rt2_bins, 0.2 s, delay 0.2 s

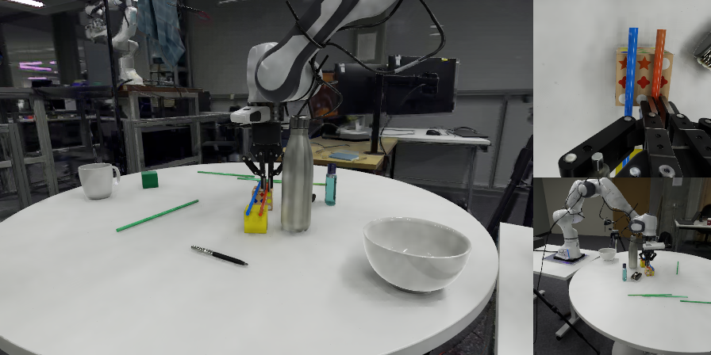R 662 -33 68, 1 -1 -100, -85 -53 0, 7. Camera 196 605 285, 57 -78 -24, -81 -59 0

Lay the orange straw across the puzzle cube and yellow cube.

0 128 128 128 128 128 128 254
